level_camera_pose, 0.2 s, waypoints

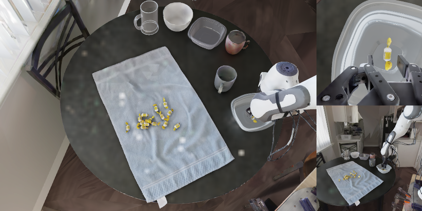R 422 1083 521, 0 100 0, -83 0 -56, 43. Camera 1116, 0 89 46, 100 0 0
R606771380500600500417500444043

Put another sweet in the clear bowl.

R605766380500600500417501444042
